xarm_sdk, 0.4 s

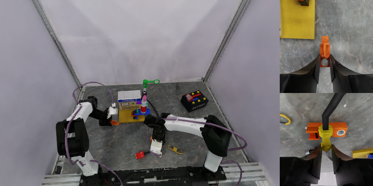R 232 -60 49, -1 2 -100, 26 96 1, 22. L 315 252 94, 4 -67 -75, -100 -8 1, 24. Camera -123 67 893, 65 -2 -76, -5 -100 -2
right.set_servo_cartesian([231.7, -60.3, 48.8, 179.2, -0.6, 164.7])
right.set_gripper_position(221)
left.set_servo_cartesian([314.8, 252.1, 94.3, 179.0, -41.8, -84.8])
left.set_gripper_position(235)

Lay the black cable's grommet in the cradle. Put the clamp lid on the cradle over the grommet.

right.set_servo_cartesian([233.1, -55.4, 36.4, 179.4, -0.7, 164.5])
right.set_gripper_position(0)
left.set_gripper_position(0)
